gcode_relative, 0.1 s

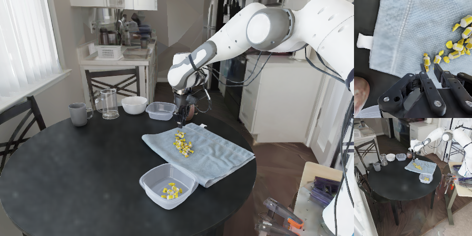R 685 -273 60, -2 -1 -100, -6 100 -1, 24. Camera 152 589 550, 50 -76 -41, -83 -55 2

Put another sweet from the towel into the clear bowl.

G91 G1 X-0.2 Y-0.3 Z-5.7 A0.0 B0.0 C0.0 S24.1
